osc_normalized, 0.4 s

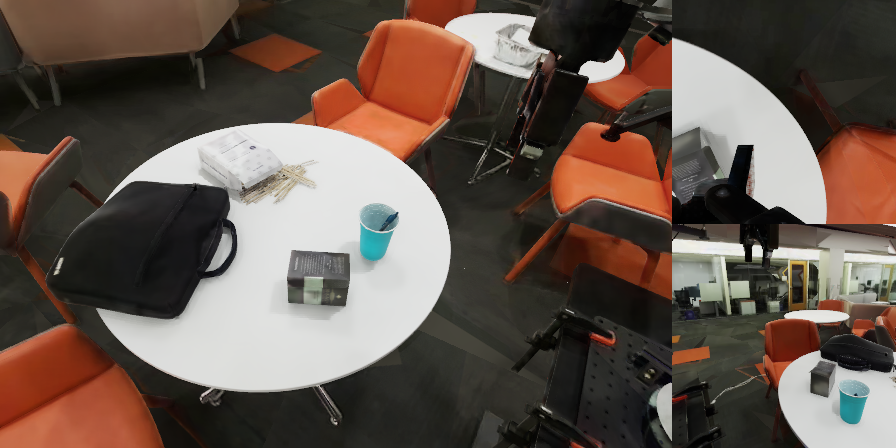R 397 55 490, -2 25 -97, -16 96 25, 88. Camera 396 462 739, 32 -62 -71, -85 -52 7

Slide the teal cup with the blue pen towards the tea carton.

[0.153, -0.162, -0.176, -0.007, 0.009, 0.062, -1.00]
